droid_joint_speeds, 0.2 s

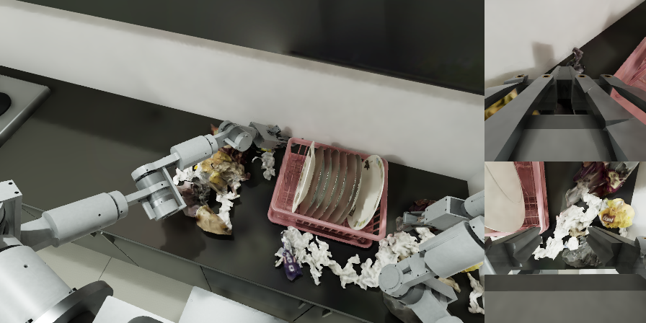R joints 147 -101 -51 -112 -46 139 -42, 446 -372 212, 16 0 -99, 1 -100 0, 67. L joints 29 99 -68 -21 -34 29 18, 776 67 28, 58 -49 -65, -67 -74 -3, 0. Camera 15 -10 981, 53 18 -83, 33 -94 0

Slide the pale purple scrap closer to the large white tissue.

[0.00, 0.00, 0.00, 0.00, 0.00, 0.00, 0.00, 0.08, 0.11, -0.07, 0.08, -0.37, 0.17, 0.37, -0.30, 1.00]
